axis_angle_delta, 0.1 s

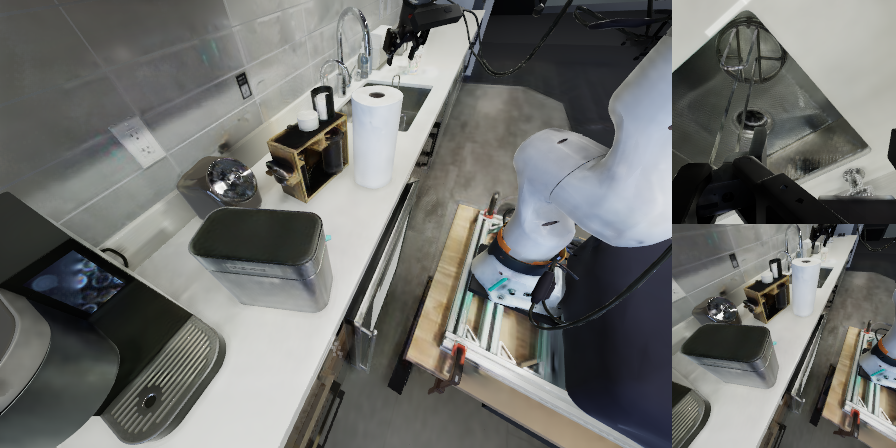R 498 -405 282, 25 -21 -95, 58 81 -2, 76. Camera 189 489 539, 38 -52 -76, -85 -51 -8

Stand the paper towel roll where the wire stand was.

position: -1.0 3.3 1.2; rotation: 0.84 0.53 -0.14 3.6
